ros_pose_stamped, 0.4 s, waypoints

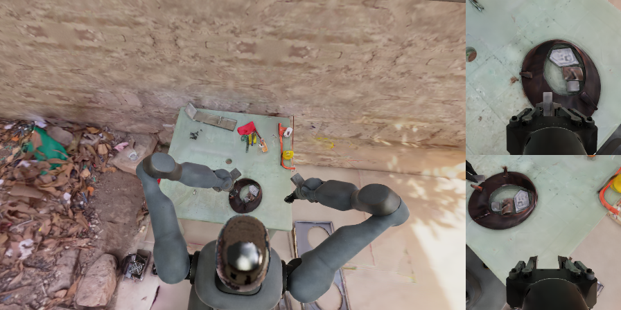R 435 -250 127, 19 17 -97, 68 -73 0, 39. L 460 49 68, 17 -19 -97, -72 -70 1, 17. Camera -87 25 1430, 51 4 -86, 10 -99 2
right_pose: {position: {x: 0.4353, y: -0.2496, z: 0.1267}, orientation: {x: -0.924, y: -0.361, z: -0.120, w: 0.047}}
right_gripper: {position: 0.0388}
left_pose: {position: {x: 0.4601, y: 0.0494, z: 0.0680}, orientation: {x: 0.914, y: -0.384, z: 0.118, w: 0.056}}
left_gripper: {position: 0.0174}

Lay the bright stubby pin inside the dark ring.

right_pose: {position: {x: 0.4355, y: -0.2498, z: 0.1267}, orientation: {x: -0.924, y: -0.361, z: -0.120, w: 0.047}}
right_gripper: {position: 0.0382}
left_pose: {position: {x: 0.4739, y: 0.0132, z: 0.0608}, orientation: {x: 0.967, y: -0.220, z: 0.125, w: 0.028}}
left_gripper: {position: 0.0000}
